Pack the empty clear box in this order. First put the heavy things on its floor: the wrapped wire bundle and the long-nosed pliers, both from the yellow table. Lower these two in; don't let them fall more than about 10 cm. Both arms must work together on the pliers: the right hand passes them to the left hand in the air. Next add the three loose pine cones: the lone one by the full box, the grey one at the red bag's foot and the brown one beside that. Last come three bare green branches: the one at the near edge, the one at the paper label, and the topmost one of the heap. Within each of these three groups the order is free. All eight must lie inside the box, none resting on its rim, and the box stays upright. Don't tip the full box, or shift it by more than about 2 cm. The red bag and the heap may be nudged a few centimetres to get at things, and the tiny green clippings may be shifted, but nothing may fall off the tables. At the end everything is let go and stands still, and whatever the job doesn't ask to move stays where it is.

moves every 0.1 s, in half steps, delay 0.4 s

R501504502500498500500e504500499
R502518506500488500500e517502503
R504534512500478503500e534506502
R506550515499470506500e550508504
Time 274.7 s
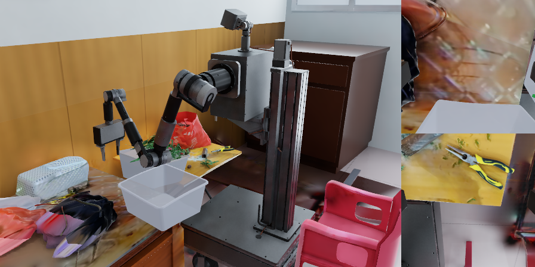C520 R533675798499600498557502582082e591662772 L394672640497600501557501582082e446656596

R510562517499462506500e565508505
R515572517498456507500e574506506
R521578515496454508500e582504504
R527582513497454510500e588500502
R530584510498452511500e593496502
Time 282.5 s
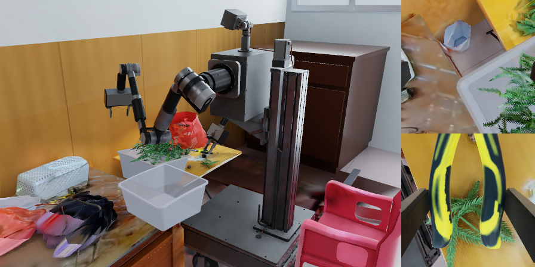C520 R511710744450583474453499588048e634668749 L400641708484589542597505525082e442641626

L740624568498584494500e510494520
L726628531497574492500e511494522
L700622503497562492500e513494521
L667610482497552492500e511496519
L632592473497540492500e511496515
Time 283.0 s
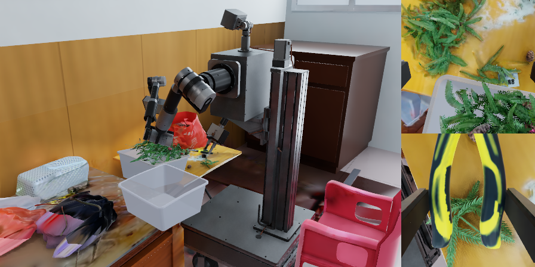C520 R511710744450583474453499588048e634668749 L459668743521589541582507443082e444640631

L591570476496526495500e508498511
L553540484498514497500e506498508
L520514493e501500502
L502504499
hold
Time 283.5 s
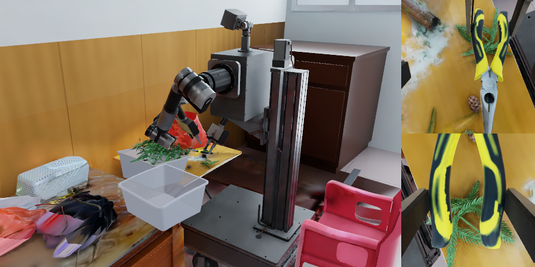C520 R511710744450583474453499588048e634668749 L501695740543587524549501413082e446639635

hold
hold
hold
R505482504
R511468509499498498490
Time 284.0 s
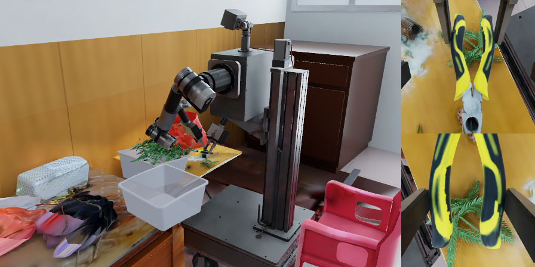C520 R511710744450583474453500588048e634668750 L502696740544587524548500412082e447638636

R511462512
R510462510
R509462509
R508464507
R504480505
R501494502
hold
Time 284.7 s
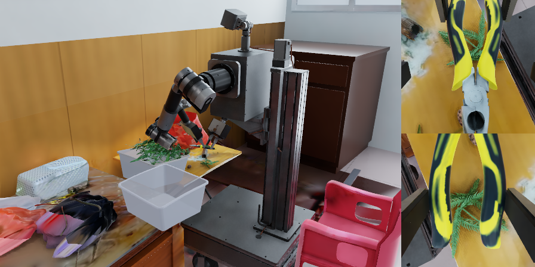C520 R514701745452583473452501588048e634667752 L502696740544587524548500412082e447638636

hold
hold
L502500499500500500460
L500500500500500500460
L500500500500500500460e520518497
L500500500500500500460e522518496
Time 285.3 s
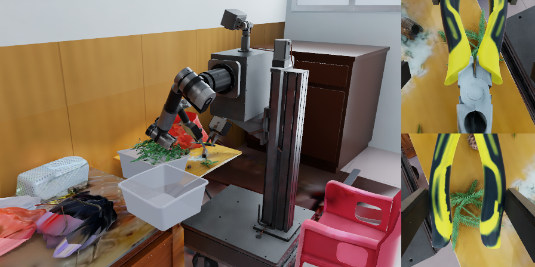C520 R515699746451583473452500588048e634667753 L502696740544587524548500412070e447639636

L503498500500500500468
L499500498500500500468
L500500500500500500468
hold
R500500500500500500524
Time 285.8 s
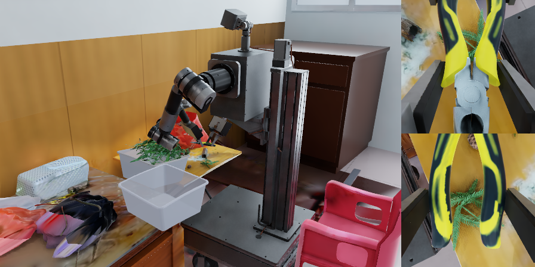C520 R515699746451583473452500588048e634667753 L503697740544587523547500412033e449641636

R500500500500500500524
R500500500500500500515
hold
hold
hold
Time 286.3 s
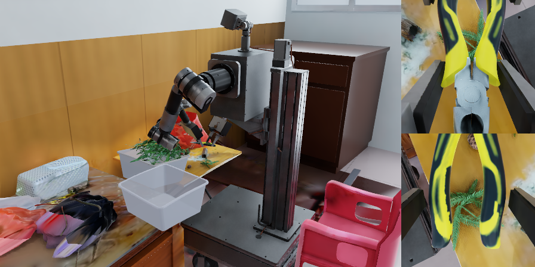C520 R515698746451583473452500588072e634667754 L503697739544587523547500412033e449641636

R509472506
R521442512
R526422536
R530414552
R526422577
R524434594
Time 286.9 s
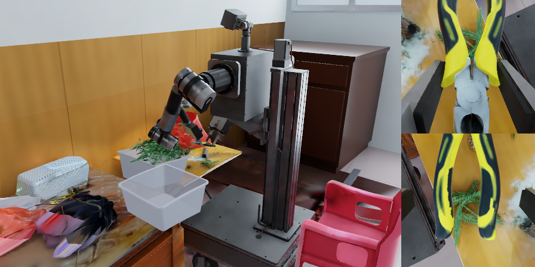C520 R517692747451583473452501588072e633666757 L503697739544587523547500412033e449641636

R521446586503502500469
R518454576503502500469
R509476540500500500490
R501494514
hold
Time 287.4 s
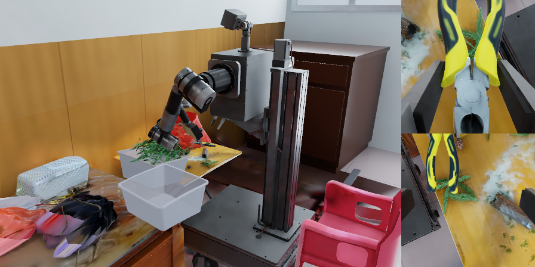C520 R524673765451583473452500588050e632663769 L503697739544587523547500412033e449641636

hold
hold
L497484475500502500490
L494470450500504500490
L487458428500508500490e497536448
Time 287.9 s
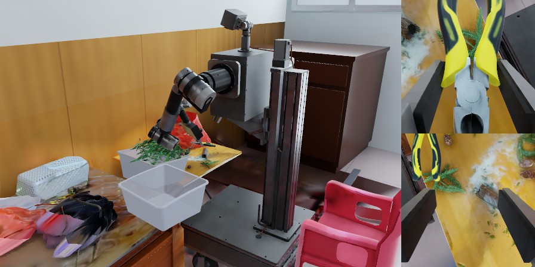C520 R526670771451583474453500588041e631661774 L503696739544587523547500412033e449642633

L486446413500512497490e504542440
L486442413501514494490
L478444412500516497490
L472444414500520497490e493518456
L469444414502524496490e503520463
L472442417502528493490
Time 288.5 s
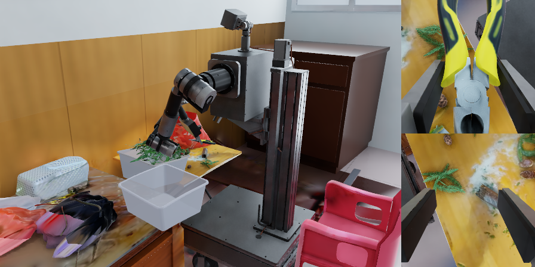C520 R526670771451583474453500588041e631661774 L501685720547586519538499408033e447647624

L464442417502530496490
L461442419502532496490
L462442417502534496490e470484482
L460442418502534496490e471482484
L462442421501534494490
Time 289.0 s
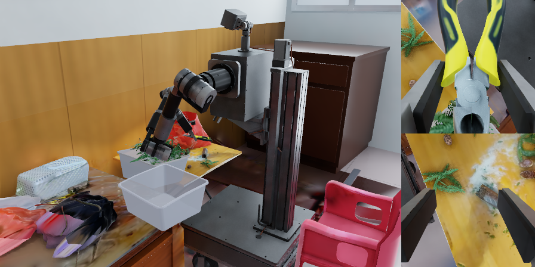C520 R526670771451583474453500588041e631661774 L493669697553584507514499401033e440648614

L460442421502534496490
L460442418502534496490
L462442417502534496490
L461442419502534496490
L460442418500534497490e452454475
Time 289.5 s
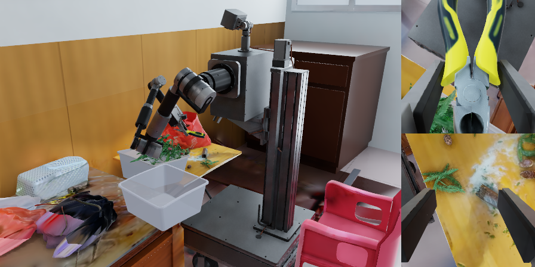C520 R526670771451583474453500588041e631661774 L484654674557581489480500402033e431641609

L460444418500534497490e450450472
L459444416502534496490
L462442417501534494490
L462442417499532496490
L461442419502532496490
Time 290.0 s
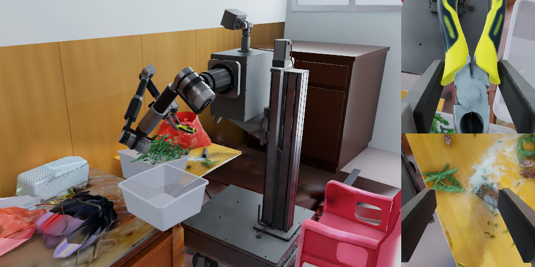C520 R526670771451583474453500588041e631661774 L474639651553579471449502414033e420632603

L465450429503528498490
L470458438502522499490e401290391
L471478457496510505490e458384442
L489494488e494482492
Le504512505
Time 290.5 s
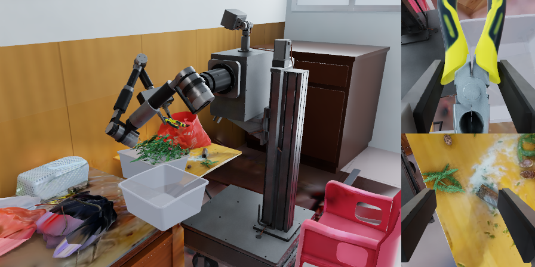C520 R526670771451583474453500588041e631661774 L466623630547577457425510434033e409617595

hold
hold
hold
L502512503499496498490e501508494
L508542511502488493490e505526476
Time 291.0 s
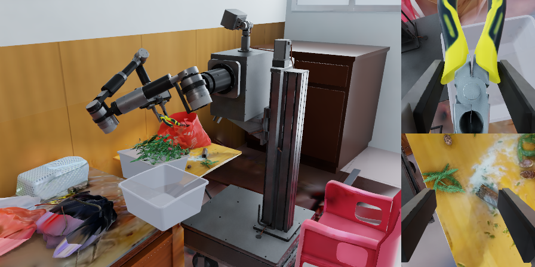C520 R526670771451583474453500588041e631661774 L462621625543578454422507438033e399596582

L513584521503480488490e514548451
L511624519504472485490e521562428
L510660510505466486490e531568406
L507688492504466492490e540566395
L503706463503472498490e546556390
L503710433502480503490e550544389
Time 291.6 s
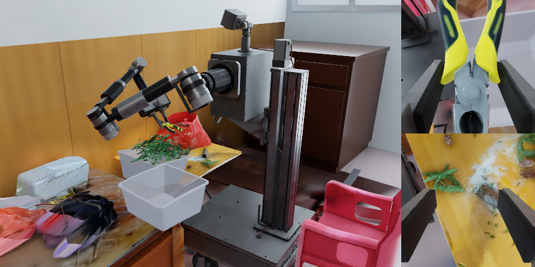C520 R526670771451583474453500588041e631661774 L464637630555575464432515428033e402604573

L506700406500488507490e551528396
L512676390500494510490e545514408
L513642389499500508490e538502423
L512600405498504507490e529498444
L510556439e516498468
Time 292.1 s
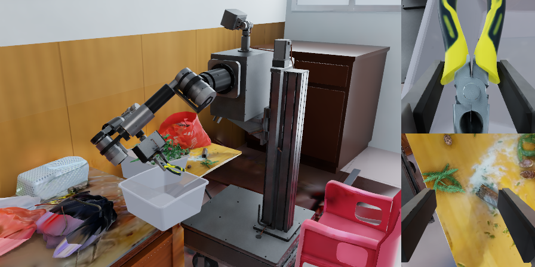C520 R526670771451583474453500588041e631661774 L463690620560578483450520416033e412616548

L507520475e508498487
L501504494
hold
hold
hold
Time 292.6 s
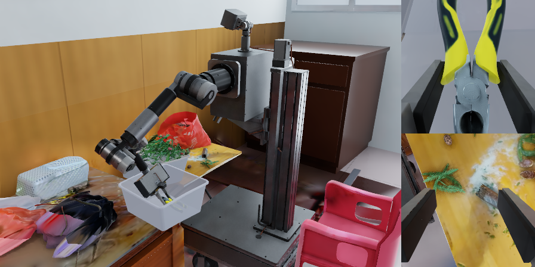C520 R526670771451583474453500588041e631661774 L466713601556581481448516416033e419617534

L500500500501502502522
L500500500501502502522
L502500499500500500513
hold
hold
hold
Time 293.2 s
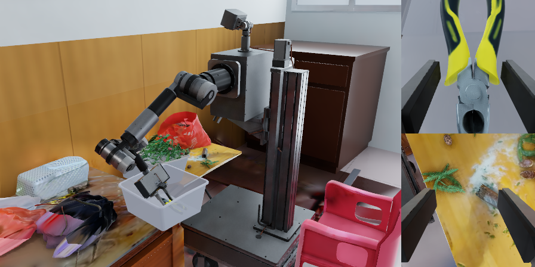C520 R526670771451583474453500588041e631661774 L466713601556581481447517417055e419617534

L485476506499502498500
L469450512497504500500
L454428521497504502500e497502510
L448414523495504504500e499510513
L445410530497504502500
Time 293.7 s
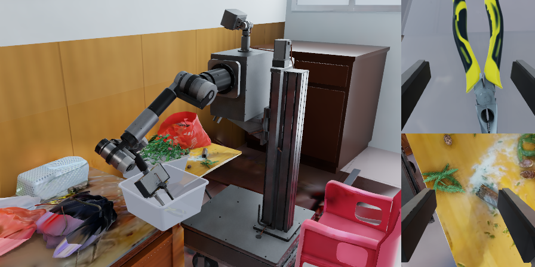C520 R526670771451583474453500588041e631661774 L465712601556580480447516417055e419617534

L444410528496506501500
L450408534494504502500
L458406538495504504500e479498545
L490412551497498502500e485510551
L524420567497490500500
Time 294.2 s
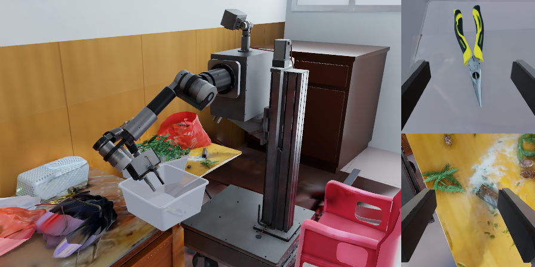C520 R526670771451583474453500588041e631661774 L452689606554580473443511419055e416616539

L548430569498488497500
L558438569498488497500
L562442569498486497500
L563442570499486498500
L562442569499486498500
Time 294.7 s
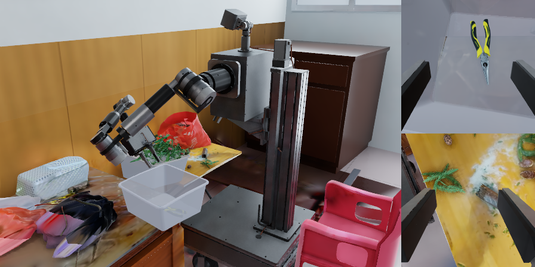C520 R526670771451583474453500588041e631661774 L452667620556578472448507415055e410615553

L562442569498486497500e478476568
L563442566498488497500e480474571
L564442567498488497500
L561444567498486497500
L562442569499486498500
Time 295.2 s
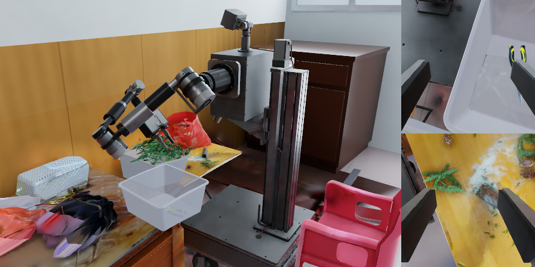C520 R526670771451583474453500588041e631661774 L469652638561576478461505408055e407615570

L564442567499486498500
L565442566498486497500e523520592
L565442566498488497500e529524598
L568440569499488496500
L564440567498486497500
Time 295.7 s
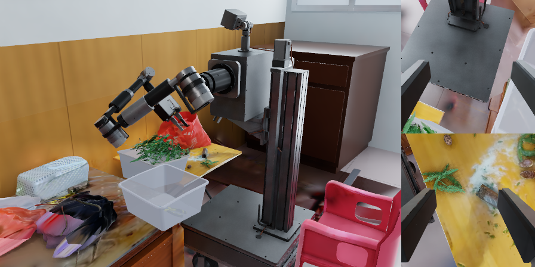C520 R526670771451583474453500588041e631661774 L487636656566574486475504403055e405612591

L564442567496486498500e531494591
L564442567496486498500e539498595
L567440568499486496500
L557448558500488497500
L548456549499490498500e541494569
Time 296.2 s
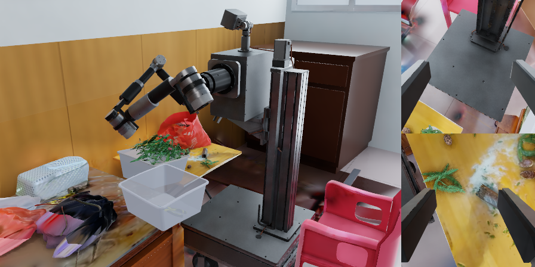C520 R526670771451583474453500588041e631661774 L504621674570571492488500401055e411611613

L527476527e532508544
L510492507
hold
hold
L501502504e501500502
